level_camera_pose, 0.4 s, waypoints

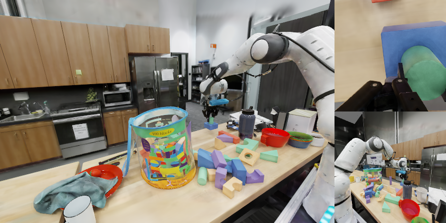R 314 364 991, 1 100 -1, -96 1 -29, 35. Camera 469, -2 27 96, 100 6 0
R579591498501600499404501471035

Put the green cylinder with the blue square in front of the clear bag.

R574565468501600499403501476000
